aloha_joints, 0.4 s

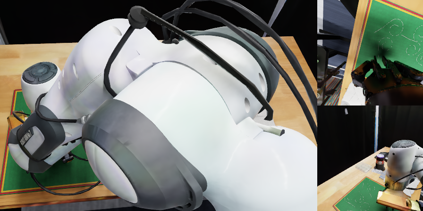R joints 43 28 0 -122 0 152 110, 412 387 25, -2 1 -100, 93 37 -1, 23. Camera -8 214 856, 57 -10 -81, -6 -100 8
[0.753, 0.495, -0.008, -2.138, 0.009, 2.654, 1.913, 0.28]

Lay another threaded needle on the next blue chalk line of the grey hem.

[0.772, 0.508, -0.023, -2.127, 0.001, 2.653, 1.949, 0.28]
